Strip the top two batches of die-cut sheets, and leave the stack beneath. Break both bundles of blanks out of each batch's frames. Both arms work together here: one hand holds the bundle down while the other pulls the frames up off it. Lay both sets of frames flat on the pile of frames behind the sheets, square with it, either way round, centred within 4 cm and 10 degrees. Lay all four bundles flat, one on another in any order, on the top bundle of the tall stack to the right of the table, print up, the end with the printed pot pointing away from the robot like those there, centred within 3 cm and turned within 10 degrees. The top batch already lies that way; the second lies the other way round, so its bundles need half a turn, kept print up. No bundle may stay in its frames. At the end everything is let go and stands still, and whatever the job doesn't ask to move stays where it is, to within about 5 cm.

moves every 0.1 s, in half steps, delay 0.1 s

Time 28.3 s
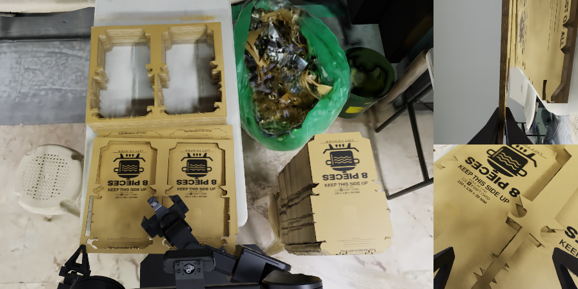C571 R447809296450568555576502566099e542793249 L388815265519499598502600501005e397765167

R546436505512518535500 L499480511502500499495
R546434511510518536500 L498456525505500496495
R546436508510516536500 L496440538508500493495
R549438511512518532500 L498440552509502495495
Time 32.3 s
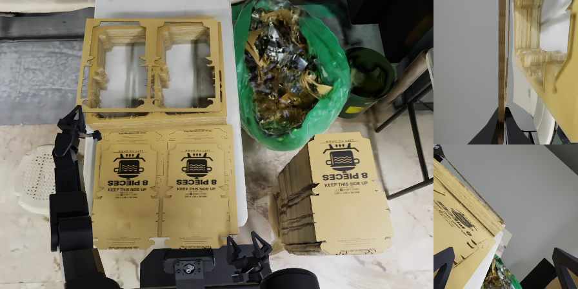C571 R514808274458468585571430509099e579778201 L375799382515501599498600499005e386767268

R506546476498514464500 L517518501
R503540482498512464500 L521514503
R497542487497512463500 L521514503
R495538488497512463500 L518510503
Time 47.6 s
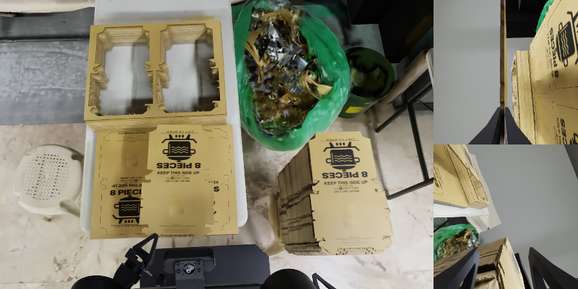C571 R559778246453489588535407507050e562734147 L451793272555502584498600499004e408766162

R437502531504504489500 L548466498505496493496
R435506532501502486500 L548466501506496495496
R440502531502504490500 L545468501505498493496
R438502532504504489500 L545466501503498495496
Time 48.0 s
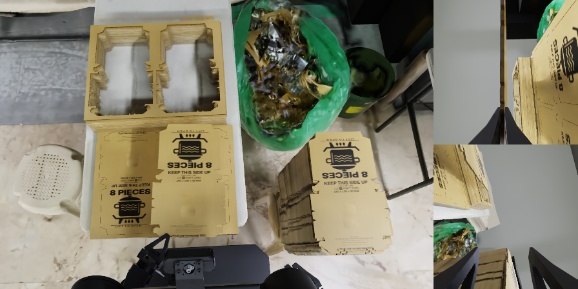C571 R547780252452493588525403505050e554741148 L460790272555502584498600499004e413767161

R434504533504504486500 L547464502503498495496
R440502531504504489500e468528509 L547462502503498492496
R441502532504504489500e479524510 L545462501505496493496
R434506531501500486500 L545464501506496495496
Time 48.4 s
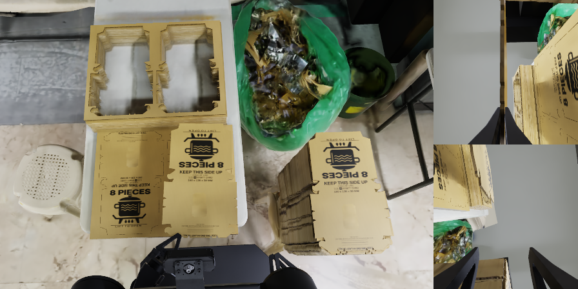C571 R535782259453497588513401503050e547748150 L469788272555502583498600499004e419769161

R439502534504502489500 L545466501505498493496
R440498538503504492500e476530515 L525472502502498493496
R439502537501504492500e493528517 L507476502503496495496
R446498526502498493500 L500476503505496496496
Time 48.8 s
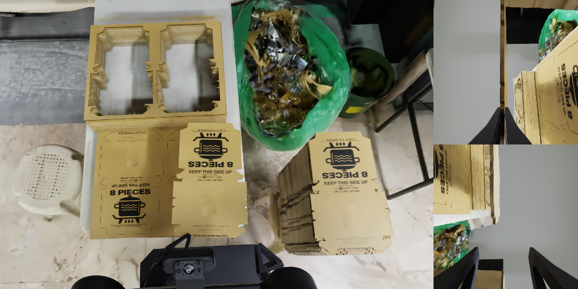C571 R523784266454501589503400502050e543753152 L475786272556502583498600499004e424770161

R457496524 L501478502505496496496
R463500524e509520516 L501480502505496496496
R464498523e517520517 L501480502503496495496e500498497
R469496510 L500484500e497500500
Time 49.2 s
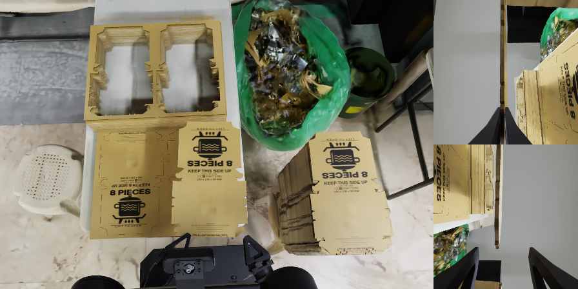C571 R517784270455501589500400501050e542757155 L475786272555501583499600500004e424769161

R482498510 L502492499
R482500510e519510510
R481498511e525512513
R478500505
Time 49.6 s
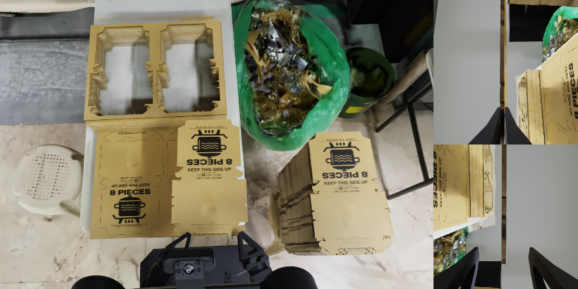C571 R512783273454500589501400501050e545760158 L476784272554499584500600501004e424769160

R484500509
R485500510
R485498510e513510512
R487498506e522506510
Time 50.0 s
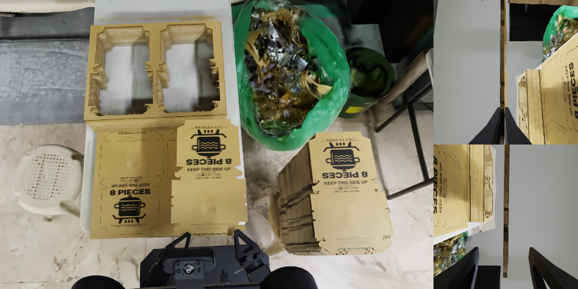C571 R510784275452501588500400501050e547762160 L476784272554499584500600501004e424769160

R487498500
R497500500
hold
hold
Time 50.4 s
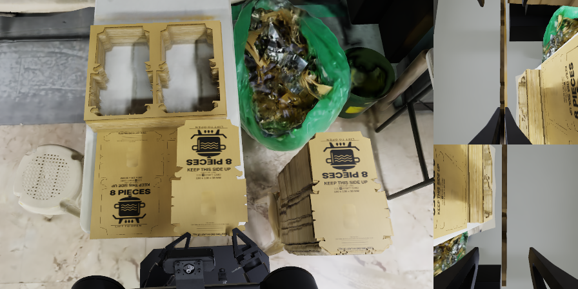C571 R508783276453500588501400501050e550763161 L476784272554499584500600501004e424769160

R497500505500502497460
R495500510500502497460
R496500514500500500465
R497498508501500502485e509508511
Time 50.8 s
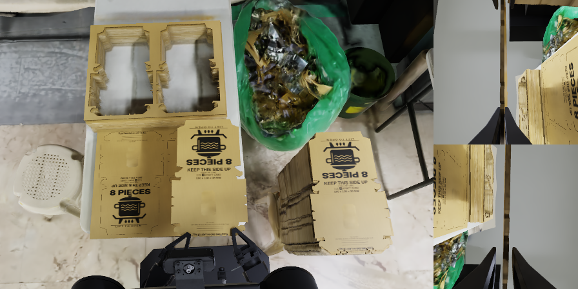C571 R508784277453501588499400501010e550764162 L475784272554499584500600501004e424769160

R498500504e508504506
hold
hold
hold
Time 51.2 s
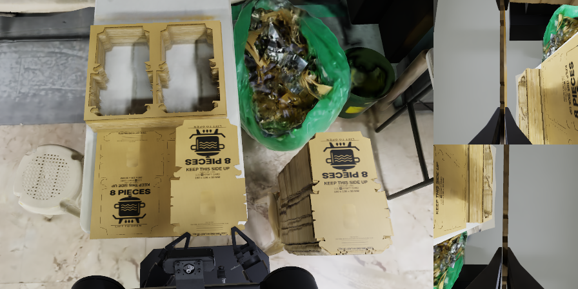C571 R507783277454501589499400501004e551765163 L475784272553499585500600501004e424769160

L502500499498502501520
L502500499498502501520
L500500500500500500516
R500494500 L497504500
R500494500 L497506500
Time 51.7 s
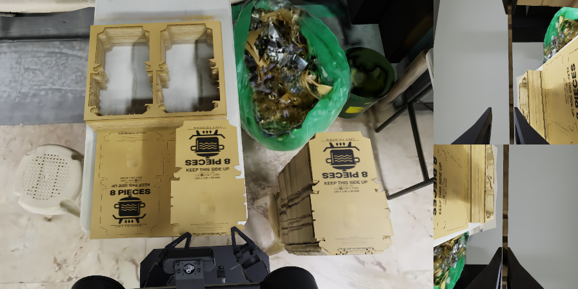C571 R507785277453502589499400502004e551765163 L476783272554499584501600501023e424769160

R500494500 L498506501
R500496500 L500506500
R500496500 L471504494
R500496500 L443504486
R515492493 L425508483
R530486482 L425506483
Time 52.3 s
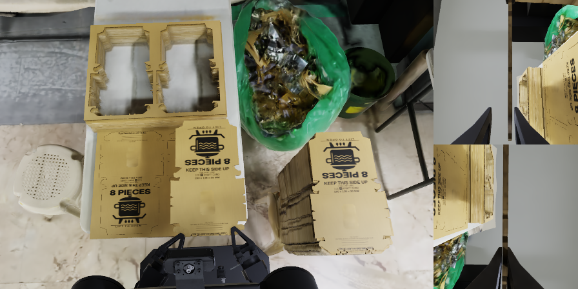C571 R507784277454501589500400501004e551764163 L469783271555498584502600501023e418768160

R549480468500498497497 L449504505497494497500
R564482458496496495497e569438470 L469510522496490493500
R563484459496496493497e567436474 L481510527498490489500
R560480462499496493497 L492518546495486485500
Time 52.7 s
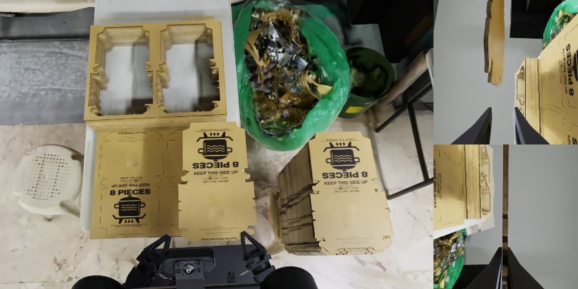C571 R516780273452500588502400501004e559758160 L460784271552498585505600499023e412766160

R562476462 L498524562493480480500
R560482462498498494497 L507516563495482478500
R562488465496496495497 L508520562495484478500e541546544
R569486470 L508522564493482477500e540546547
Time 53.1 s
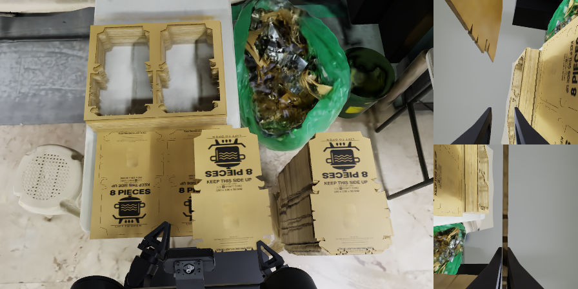C571 R526775266451499587502400500004e569746156 L459787282542496591518598496023e419773166

R563492475499498493497 L511524559494486481500
R565500478496498493497 L514520559495484478500
R574504481493498495497 L511526565492482475500
R568506484495498491497 L511520559493484477500e530534550
